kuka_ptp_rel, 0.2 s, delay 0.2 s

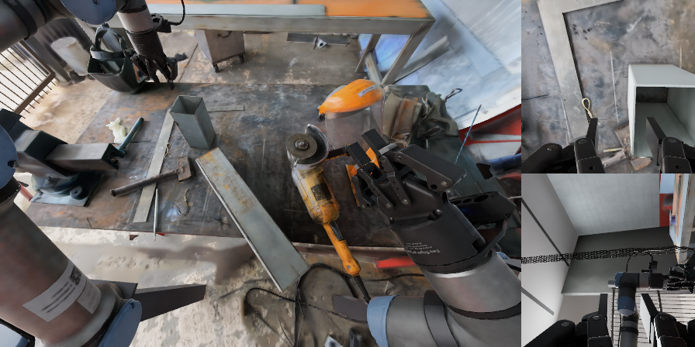R joints 11 -91 -138 81 25 67, 305 -122 442, 81 53 22, 12 22 -97, 30. L joints -89 -118 -63 -89 96 3, 689 400 268, -1 9 -100, -6 -99 -9, 44. Camera 129 8 655, 49 7 -87, 7 -100 -3

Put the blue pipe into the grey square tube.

R: GRIP(30.4)
L: PTP_REL {A1 4.46, A2 -1.99, A3 0.39, A4 1.76, A5 -1.12, A6 4.00}
L: GRIP(43.9)
